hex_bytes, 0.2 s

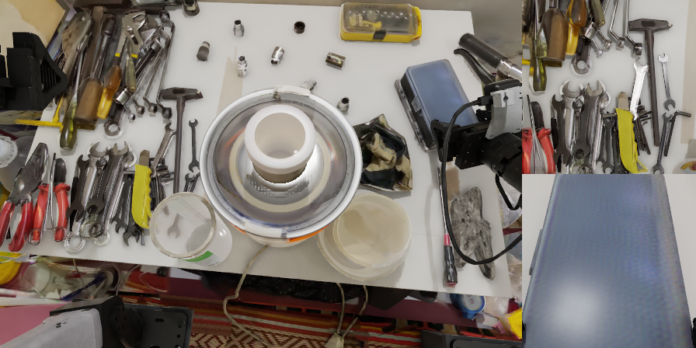R 326 541 280, -19 57 80, 97 0 22, 83. L -277 292 213, 2 88 47, 100 0 -5, 94. Camera 600, -4 94 33, 100 4 0

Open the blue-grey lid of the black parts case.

81B7F77E48A47FC8C72B0800800800800800800000
